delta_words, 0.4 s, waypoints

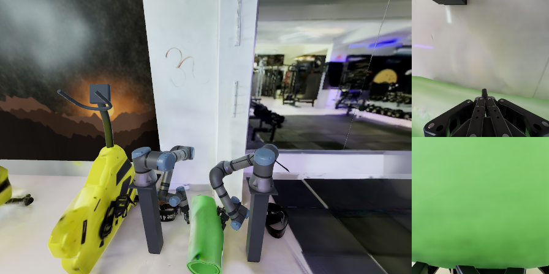R 97 1223 1038, -47 87 -17, 0 19 98, 88. L -168 1156 1041, 21 94 -26, -4 28 96, 0. Camera 1289, 0 33 94, 100 1 0

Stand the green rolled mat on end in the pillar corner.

R left 13 up 9 away 5 tipleft 1 L right 6 up 6 away 4 tipright 1 open 1
